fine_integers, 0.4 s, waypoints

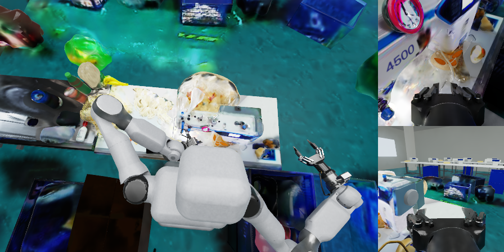R 295 -570 215, 84 47 -26, 49 -87 1, 88. L 276 -56 64, 33 -52 -79, -84 -54 0, 26. Camera 22 18 1155, 32 2 -95, 9 -100 1
29526,-57004,21491,-22020,-5899,-16969,8773,27625,-5618,6359,23728,-12996,8106,2630

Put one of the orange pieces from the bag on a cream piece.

29526,-57004,21491,-22020,-5899,-16969,8780,30036,-10172,6406,26971,-9061,7851,3565
